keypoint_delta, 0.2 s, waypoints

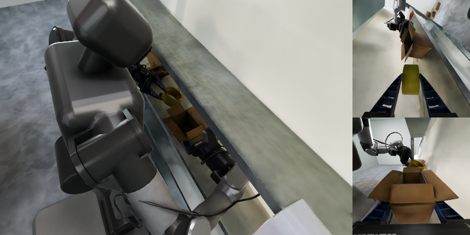R 63 743 540, -52 14 84, 85 0 53, 82. L -64 709 733, 75 33 -57, -45 89 -8, 45. Camera 825, 0 77 64, 100 0 0

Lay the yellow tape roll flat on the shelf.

R500500500512500507488500493 L495534501518491519493514499
